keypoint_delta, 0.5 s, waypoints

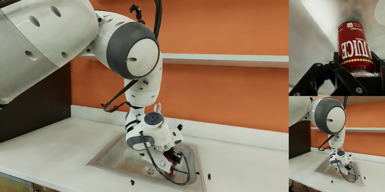R 162 441 670, 36 81 47, -80 0 60, 58. Camera 516, 1 16 99, 100 -5 0

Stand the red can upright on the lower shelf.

R501392499466500525531500475
